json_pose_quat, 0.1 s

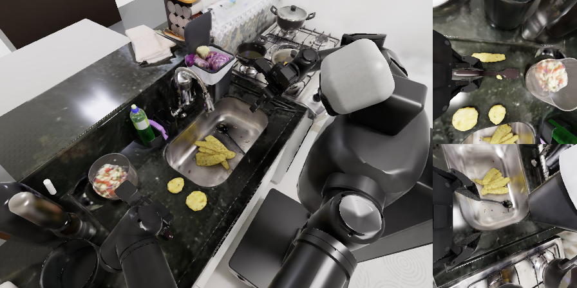R 385 -282 62, 33 -9 -94, -27 -96 0, 92. L 426 391 43, 31 -3 -95, -7 -100 1, 16. Camera 125 451 822, 33 -48 -81, -83 -56 -1
{"right": {"position": [0.385, -0.282, 0.062], "rotation": [0.025, 0.976, -0.133, 0.172], "gripper": 0.092}, "left": {"position": [0.426, 0.391, 0.043], "rotation": [0.010, 0.987, -0.032, 0.157], "gripper": 0.016}}

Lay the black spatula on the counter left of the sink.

{"right": {"position": [0.385, -0.282, 0.063], "rotation": [0.025, 0.976, -0.133, 0.173]}, "left": {"position": [0.426, 0.392, 0.032], "rotation": [0.004, 0.987, -0.029, 0.158], "gripper": 0.000}}
